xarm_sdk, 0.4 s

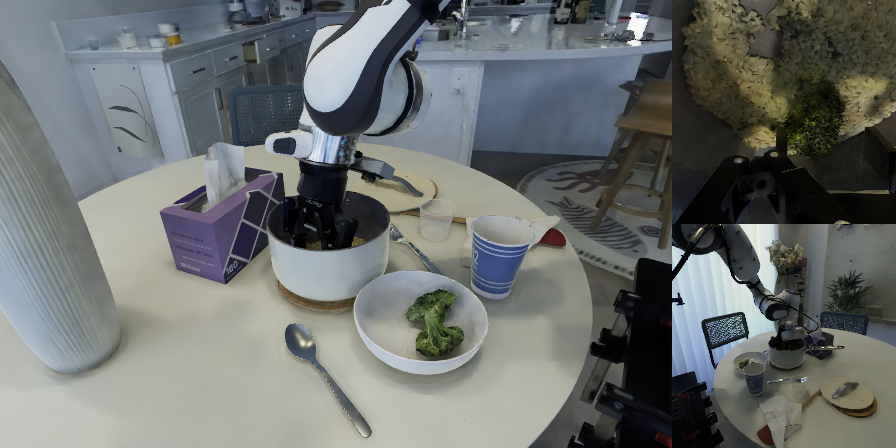R 635 115 59, 2 27 -96, -99 16 3, 60. Camera 302 503 435, 50 -70 -51, -82 -57 -3
arm.set_servo_cartesian([634.9, 115.4, 59.3, 178.2, 15.8, -99.6])
arm.set_gripper_position(576)

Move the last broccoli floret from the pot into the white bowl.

arm.set_servo_cartesian([641.7, 117.7, 44.6, 179.9, 15.1, -99.1])
arm.set_gripper_position(578)
